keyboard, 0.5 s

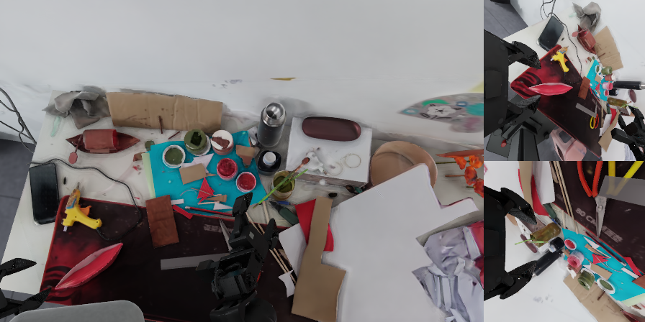R 53 1082 179, 27 58 77, -58 -54 61, 92. L -497 1089 -2, 49 79 36, 59 0 -80, 71. Camera 1207, 0 96 26, 100 0 0

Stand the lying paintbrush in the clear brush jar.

R> d3 f5 w8 x40
